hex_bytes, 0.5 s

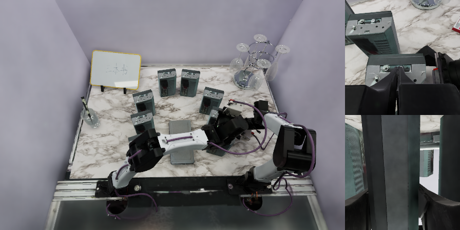R 252 837 443, -75 62 24, -31 -1 -95, 59. L 241 751 440, 26 28 92, 95 7 -29, 3. Camera 940, 1 87 50, 100 -1 0

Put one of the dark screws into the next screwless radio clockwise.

80080080080080080078A7B980182580C7E5815FFF
